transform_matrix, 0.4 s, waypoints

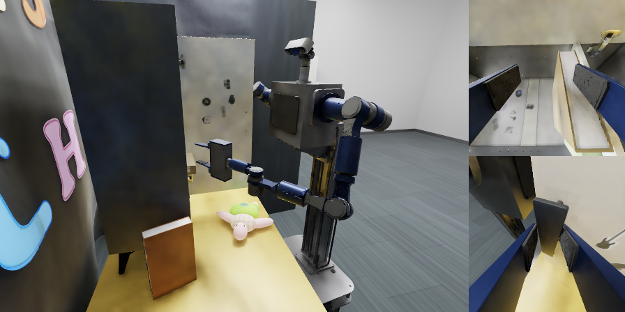R 207 -224 553, -29 78 -55, 94 35 0, 29. L 490 -18 436, 48 -87 0, 1 0 -100, 73. Camera 673 926 768, -32 -88 -34, -94 34 0
right matrix: -0.192 0.938 -0.289 0.207 0.515 0.347 0.784 -0.224 0.835 0.001 -0.550 0.553; gripper: 0.029
left matrix: -0.875 0.009 0.485 0.490 -0.485 0.004 -0.875 -0.018 -0.010 -1.000 0.001 0.436; gripper: 0.073

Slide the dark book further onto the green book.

right matrix: -0.203 0.934 -0.295 0.205 0.516 0.358 0.778 -0.225 0.832 0.006 -0.554 0.552; gripper: 0.024
left matrix: -0.872 0.006 0.489 0.550 -0.489 0.004 -0.872 -0.025 -0.007 -1.000 0.000 0.437
